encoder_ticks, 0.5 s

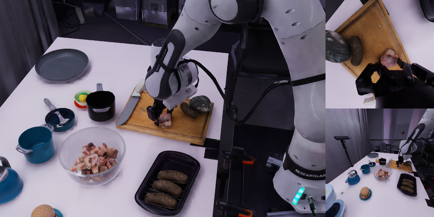R joints -24 35 -5 -127 10 162 -1, 459 -272 31, 0 0 -100, 59 80 0, 62. Camera 260 712 970, 15 -74 -66, -98 -20 0
1775,2441,1989,603,2165,3890,2032,62

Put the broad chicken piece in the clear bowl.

1779,2413,1983,590,2160,3874,2035,21
